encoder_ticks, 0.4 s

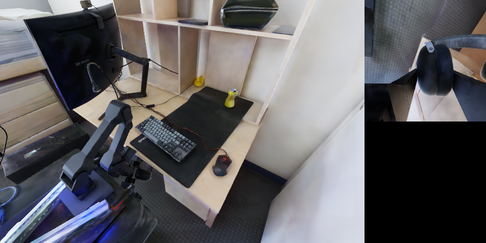R joints 0 151 17 68 4 -111, 222 -13 -162, 41 -7 -91, 86 37 35, 45. Camera -6 -467 618, 63 42 -65, 56 -83 0
2050,3761,2238,2820,2097,780,45

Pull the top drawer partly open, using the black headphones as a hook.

2062,3786,2233,2866,2138,577,2
